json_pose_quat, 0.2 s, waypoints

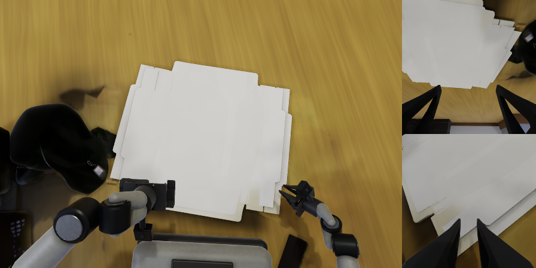R 387 -305 120, 42 62 -66, 73 -66 -15, 26. L 394 145 350, 28 -1 -96, 0 100 -1, 89. Camera 417 14 970, 20 1 -98, 4 -100 0
{"right": {"position": [0.387, -0.305, 0.120], "rotation": [0.228, -0.845, -0.341, -0.343], "gripper": 0.026}, "left": {"position": [0.394, 0.145, 0.350], "rotation": [0.140, 0.002, 0.990, -0.004], "gripper": 0.089}}

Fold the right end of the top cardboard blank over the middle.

{"right": {"position": [0.412, -0.323, 0.095], "rotation": [0.281, -0.894, -0.119, -0.328], "gripper": 0.027}, "left": {"position": [0.394, 0.146, 0.348]}}
